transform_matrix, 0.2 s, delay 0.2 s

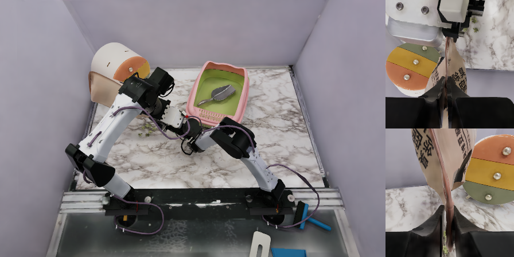R 335 197 151, 38 87 31, 89 -43 14, 11. L 294 180 269, 35 -1 -94, -86 39 -32, 4. Camera -175 10 951, 49 1 -87, -1 -100 -2
right matrix: -0.256 0.891 0.375 0.335 -0.223 -0.432 0.874 0.197 0.941 0.140 0.309 0.151; gripper: 0.011
left matrix: -0.370 -0.862 0.347 0.294 -0.920 0.392 -0.009 0.180 -0.128 -0.323 -0.938 0.269; gripper: 0.004

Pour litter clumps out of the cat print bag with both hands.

right matrix: -0.250 0.948 0.196 0.281 0.111 -0.173 0.979 0.151 0.962 0.266 -0.062 0.193; gripper: 0.000
left matrix: -0.221 -0.903 0.369 0.237 -0.970 0.165 -0.177 0.172 0.098 -0.397 -0.912 0.313; gripper: 0.000
